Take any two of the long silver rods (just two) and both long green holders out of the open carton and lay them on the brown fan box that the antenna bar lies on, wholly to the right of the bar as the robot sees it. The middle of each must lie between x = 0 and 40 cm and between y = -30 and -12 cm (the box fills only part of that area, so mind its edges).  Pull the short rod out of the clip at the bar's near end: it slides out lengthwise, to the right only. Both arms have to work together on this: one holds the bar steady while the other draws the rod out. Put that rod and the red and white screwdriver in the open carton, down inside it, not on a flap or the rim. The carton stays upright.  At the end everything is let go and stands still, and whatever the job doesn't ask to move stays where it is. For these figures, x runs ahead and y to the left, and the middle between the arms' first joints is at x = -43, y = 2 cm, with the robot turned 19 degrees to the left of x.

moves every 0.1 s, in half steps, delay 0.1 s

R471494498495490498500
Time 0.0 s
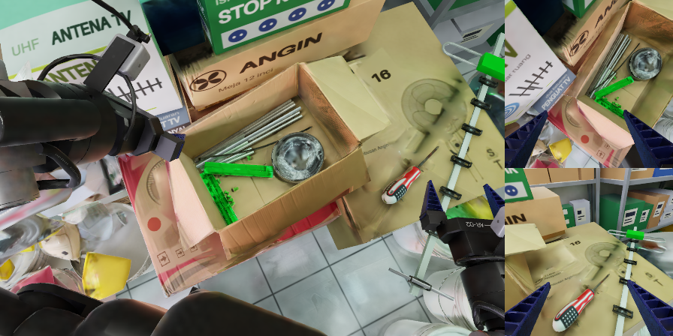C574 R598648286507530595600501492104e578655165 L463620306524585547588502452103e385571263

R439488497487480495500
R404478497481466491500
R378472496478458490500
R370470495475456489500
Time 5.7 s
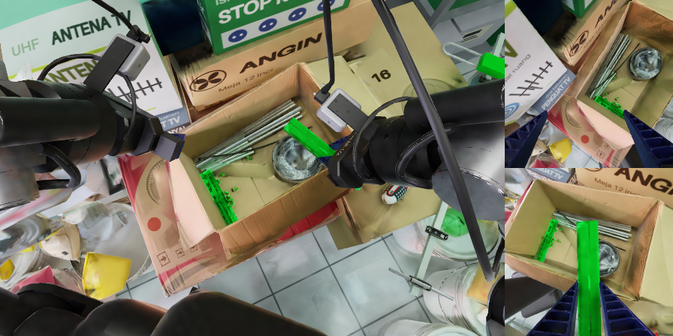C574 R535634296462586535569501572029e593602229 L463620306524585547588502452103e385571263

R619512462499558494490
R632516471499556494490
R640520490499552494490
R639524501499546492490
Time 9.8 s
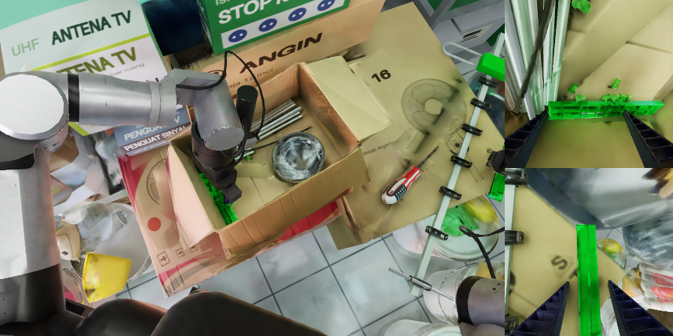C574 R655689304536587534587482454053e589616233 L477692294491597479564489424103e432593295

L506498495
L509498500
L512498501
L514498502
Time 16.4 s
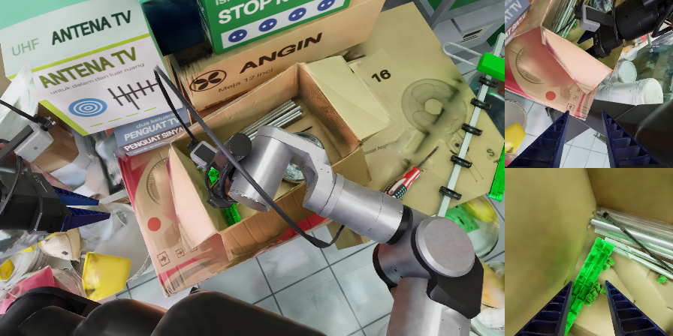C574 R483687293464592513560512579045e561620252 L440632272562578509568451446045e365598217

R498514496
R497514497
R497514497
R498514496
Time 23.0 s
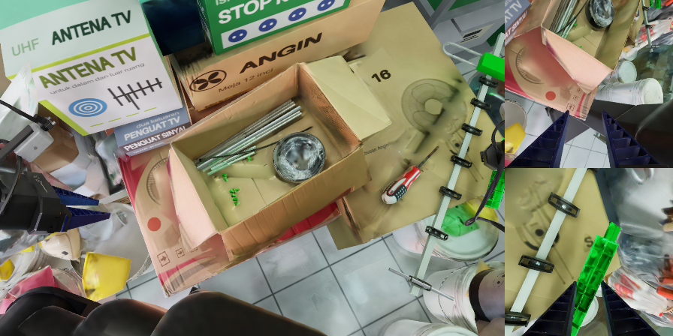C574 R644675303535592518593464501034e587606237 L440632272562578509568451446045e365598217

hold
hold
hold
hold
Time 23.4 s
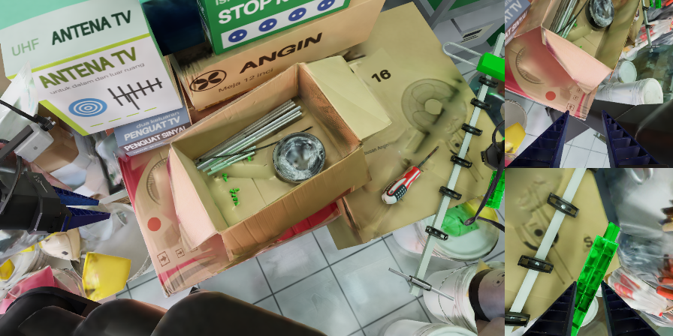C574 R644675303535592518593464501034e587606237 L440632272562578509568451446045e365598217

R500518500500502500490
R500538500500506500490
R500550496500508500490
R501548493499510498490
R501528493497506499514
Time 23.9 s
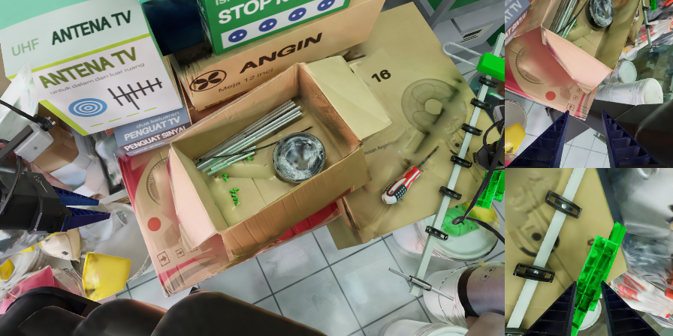C574 R644681304536591518593463497034e585609239 L440632272562578509568451446045e365598217

R499510498498500501514
R504500498500500500510
hold
hold
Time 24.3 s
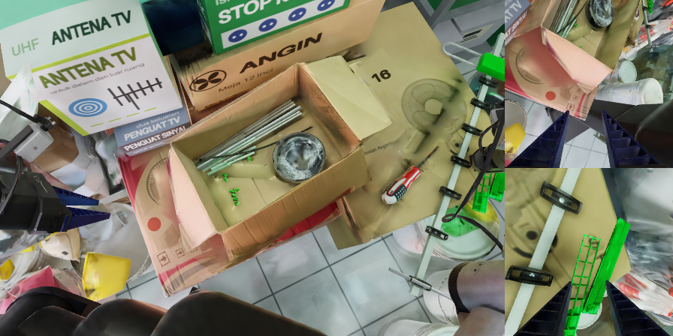C574 R644684303537591516593463497047e583610240 L440632272562578509568451446045e365598217

hold
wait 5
R492470488 L525488502506506489500
R488440477 L550478504512512479500
R475410459501508502500 L579466504520520467500
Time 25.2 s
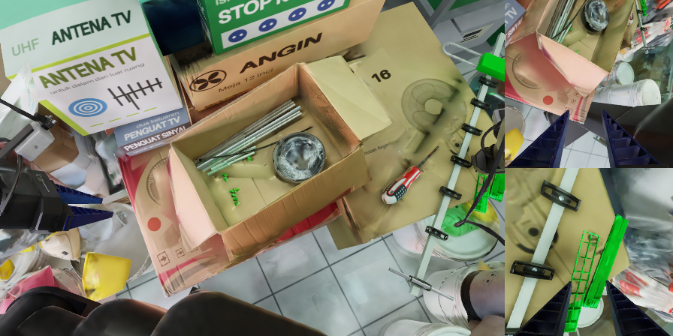C574 R644680301537592516593464495047e588608236 L443630273567574510564450442045e365599218

R458396446502518505500 L601456505524526456500
R460418439506534508500 L609452504525526454500
R456454441508550512500 L608454502525528454500
R460482441505556515500 L609454499525530454500
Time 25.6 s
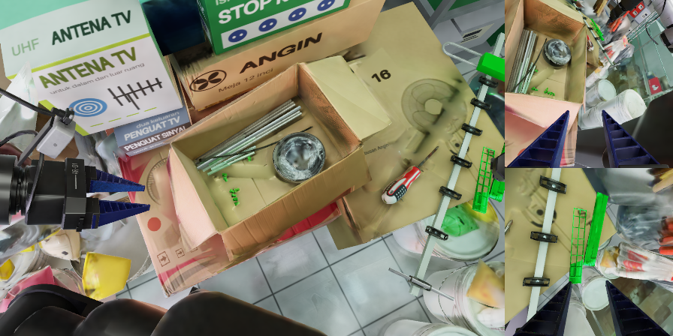C574 R636663289535593511591469473047e597600223 L464621275588547508536447423045e365605224

R465492446505556515500 L611456498523528454500
R466498445505556515500 L619460491525530458500
R466500445507556515500 L626464483525532463500
R468500444507558515500 L615478472518528477500
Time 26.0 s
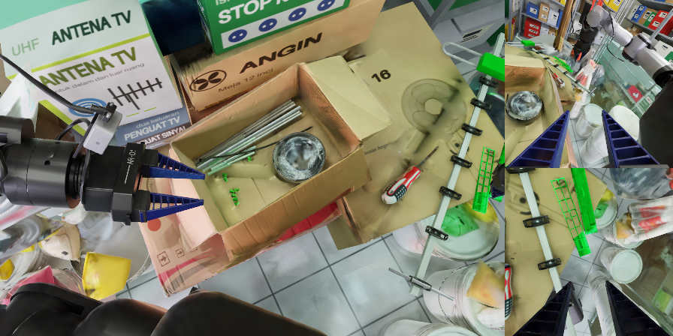C574 R629661277526597501573481435047e600598217 L488611275599516494501458409045e367608242

R468500444505558515500 L602494469512522488500e552492619
R466500445505558515500 L593504463510520498500e558498605
R466500445507556515500 L595506453510520502500e570488607
R467502440507556515500e514474433 L595518444511518510500e581466602
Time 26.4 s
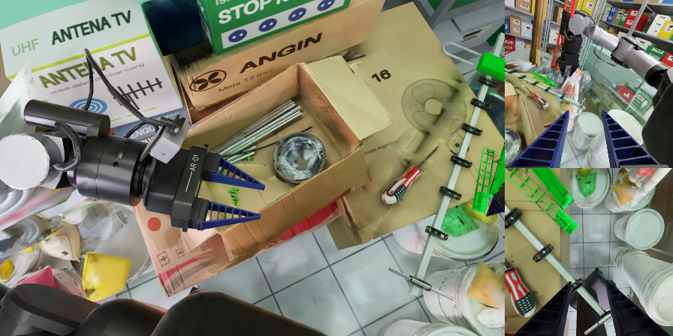C574 R621661265514599497538492408047e603596207 L507610269598509480484467407045e376605265

R467504440507558515500e508468426 L594528436510518517500e593452599
R465512432504558514500 L596542431512520523500e613436594
R462518430505556515500 L600554431514520527500e633420587
R454536418505554515489 L609576440519522527500e656428579
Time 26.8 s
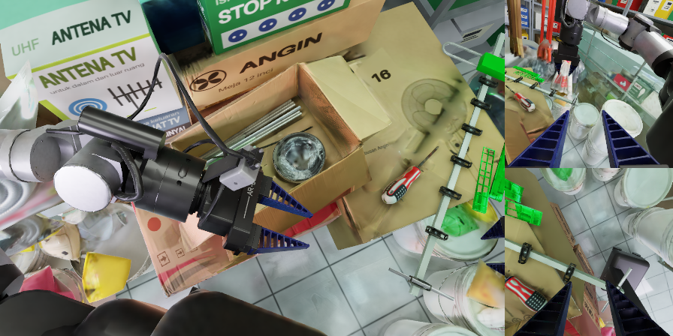C574 R613663252501600499495499400047e605590191 L524615259593520471478469408045e394598282

R448552405504554514489 L613592449522524525500e672448565
R454554413500540511488 L601596470523522518500
R464546431499528507494 L594596489522520510500
R481526463500514504500 L590600499521522508500
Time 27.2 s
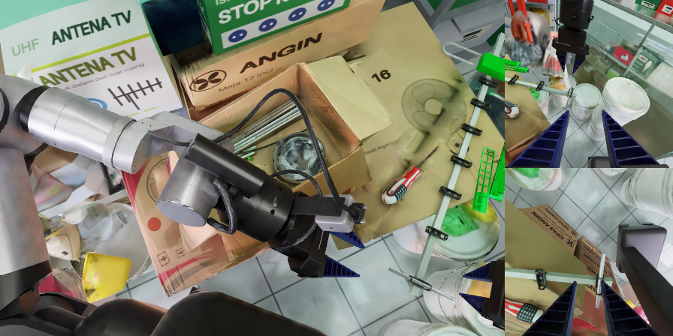C574 R604672236493600504461501408033e600579174 L546633249583538460465480408045e425593293

R493510484 L590602505522520505500
L592598509521520504500
L589600508521520504500e605600475
L570578510514514502500e579580471
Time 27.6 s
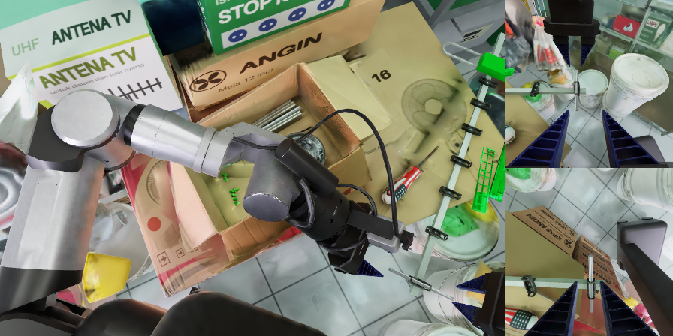C574 R603674233491600505457500410032e598577171 L564655248574549454450495414045e449607294

L554558508510510502500
L528526509504504500500
L509506505
L502498505
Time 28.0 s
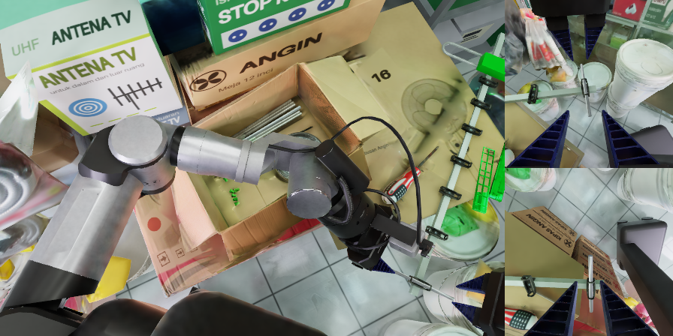C574 R603674233491600505457500410032e598577171 L573665249570553452444500417045e460617289

hold
hold
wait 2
Le503468503
Le511438504
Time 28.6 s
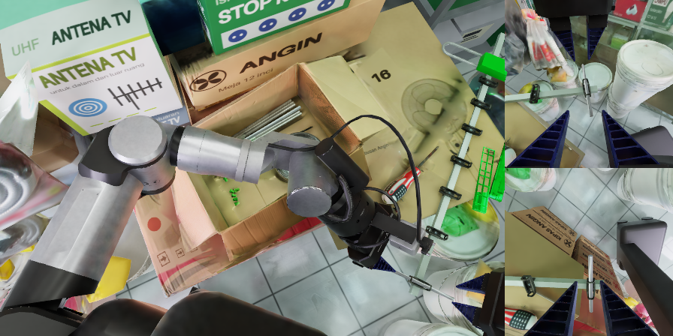C574 R603674233491600505457500409032e598577171 L574664249570552452444499417045e460616289

L497504508e513428501
L499506507e517426494
L502506514506498499500e520424491
L503510527513496499500
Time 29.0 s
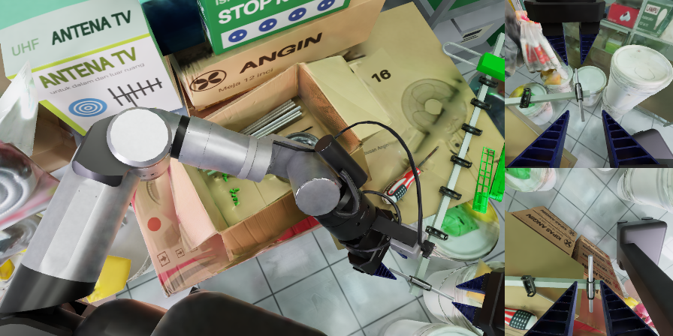C574 R603674233491600505457500409032e598577171 L573663246569550448443495418045e463606289

L504512533515494500500
L502510528513496499500
L502506519508498499500
L500504511
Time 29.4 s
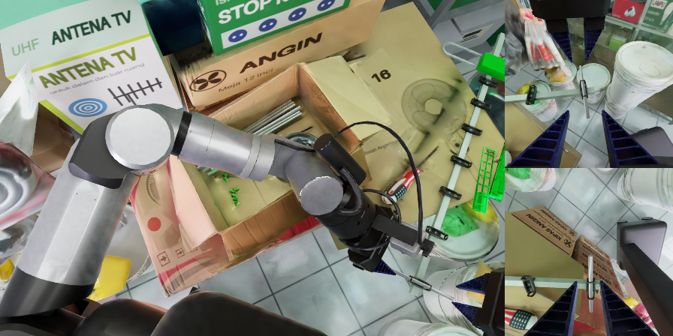C574 R603674233491600505457500409032e598577171 L573665249570553452444499417045e464602289

L502498505
L502498504
hold
hold
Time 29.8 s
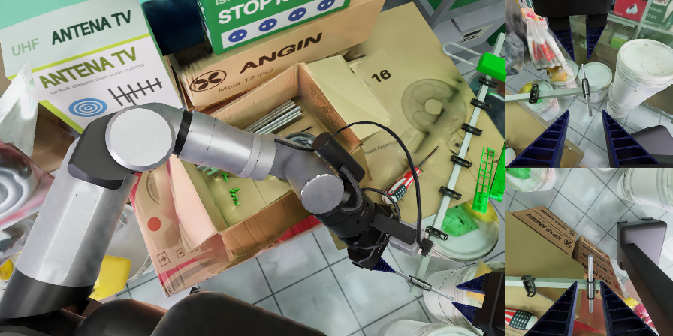C574 R603674233491600505457500409032e598577171 L573665249570553453444500417045e464600289

hold
hold
hold
L510518493
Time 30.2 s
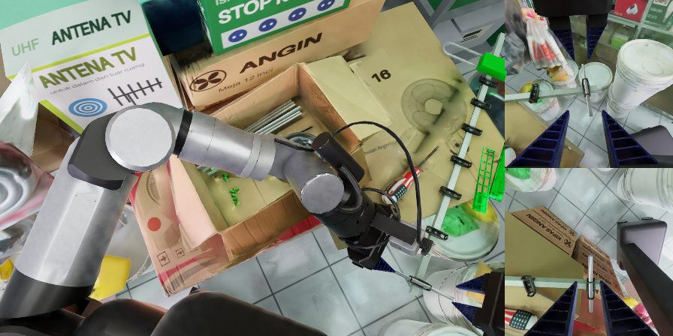C574 R603674233491600505457500409032e598577171 L573665250570553453444500417045e465601288

L520536487
L533564472498502501490
L545578469498502501490e545582469
R499528498 L542564468498500501493
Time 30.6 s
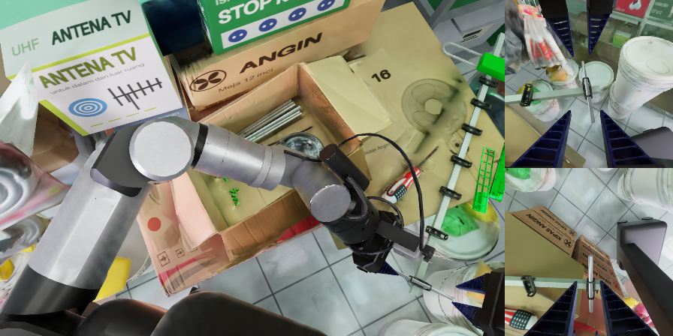C574 R603674233491600505457500409032e599577171 L579674246570553453444501417039e470607286

R500558496499502498500 L539542476
R497562493498502501495 L535528480
R496552495498500501495 L530524478e523544472
R501528497498500501471 L517512488498500501474e510532484
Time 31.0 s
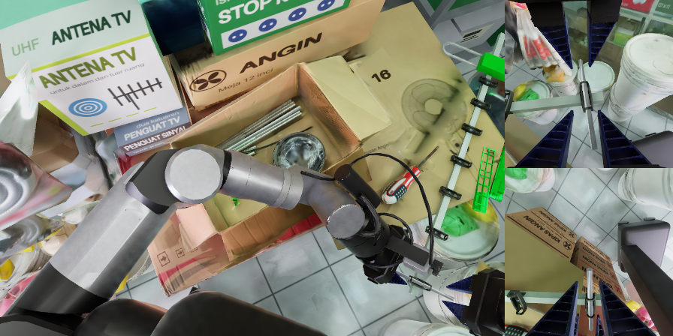C574 R603684232492600504457501410029e600579173 L586683241570554453444500417034e477617279

R499508498498500501473 L506500495496500500474
R503500501500500500488 L502496499499500498486
R500500500500500500495 L501498497500500500490
R500500500500500500495 L501498497500500500490
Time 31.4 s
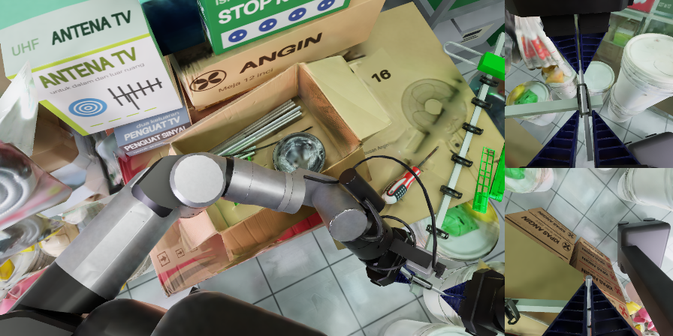C574 R603686232492600504457500410006e601581174 L587684240570553452444500417019e478621278

R500500500500500500495 L501498497500500500490
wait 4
R515500493
R528500485
R543502478
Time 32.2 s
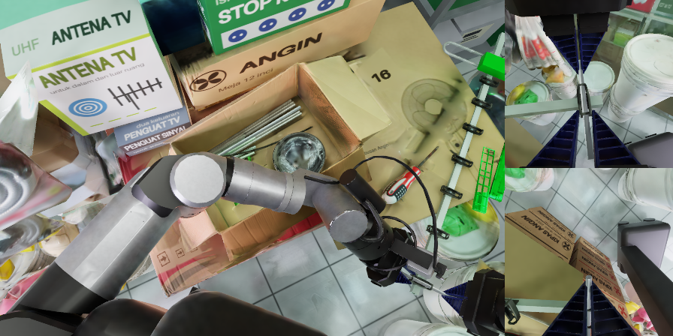C574 R604686232491600504458500409006e601581174 L587684240570553453444500417019e478620278

R546502479
R550500475
R554500474
R559500471
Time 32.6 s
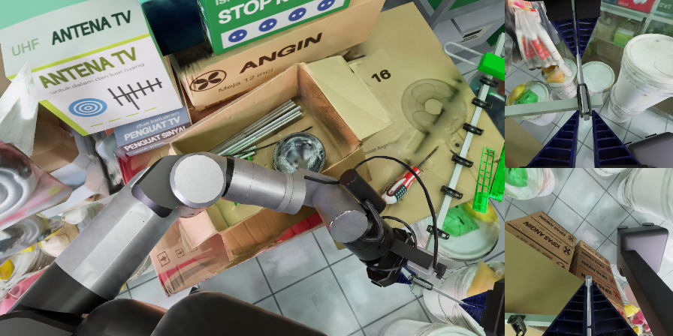C574 R614686227491600504458500409006e601581173 L587684240570553453444500417019e478620278

R561502470
R556502473
R548502476
R527500488
